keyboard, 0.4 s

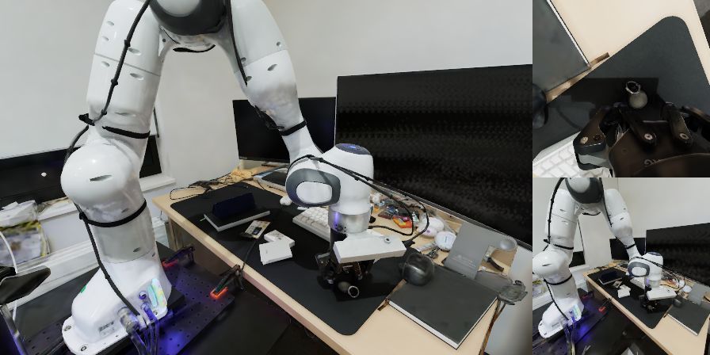R 170 474 523, 0 100 0, -99 0 -13, 50. Camera 489, -1 33 94, 100 4 0

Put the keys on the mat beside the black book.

> x30
